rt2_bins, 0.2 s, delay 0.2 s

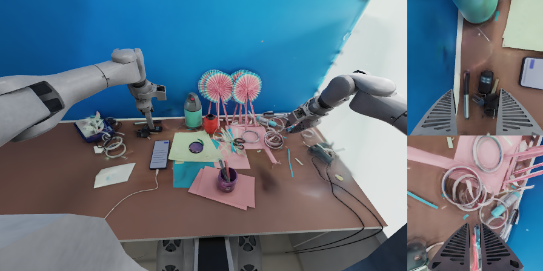R 449 -393 60, 38 3 -92, 87 31 37, 24. L 513 288 73, 23 7 -97, -96 -16 -24, 95. Base. Head 0 47. Camera -114 26 627, 68 0 -74, 0 -100 0

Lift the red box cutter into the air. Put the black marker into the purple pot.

0 138 118 128 106 141 132 203 134 128 133 129 126 126 49 128 128 128 128 128
